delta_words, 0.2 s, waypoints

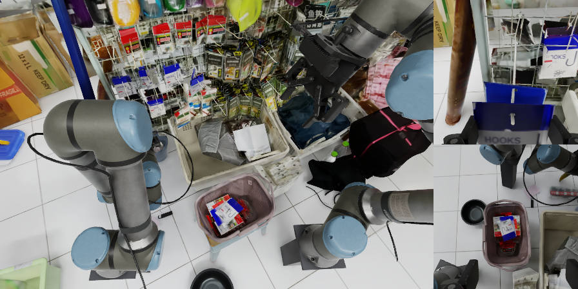R 188 441 352, -40 90 -18, -41 0 91, 87. L -319 889 553, -34 50 80, 92 0 39, 71. Camera 1367, 1 86 51, 100 -1 0

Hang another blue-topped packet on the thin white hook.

R right 0 tipaway 0 open 1 L left 4 down 2 away 12 tipaway 0 close 18
